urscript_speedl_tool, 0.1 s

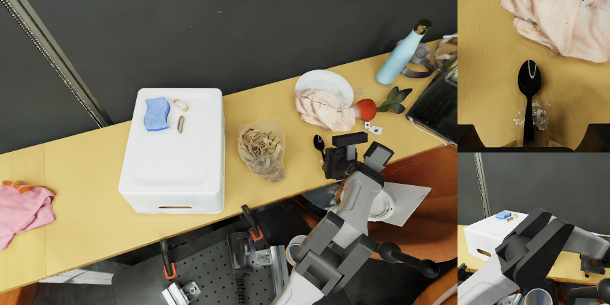R 339 809 357, -14 69 71, 98 0 18, 40. Camera 827, 0 89 45, 100 0 0

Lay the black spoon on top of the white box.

speedl(in_tool([0.000, 0.003, -0.003, 0.00, 0.00, 0.00]), a=5)
rq_move(118)
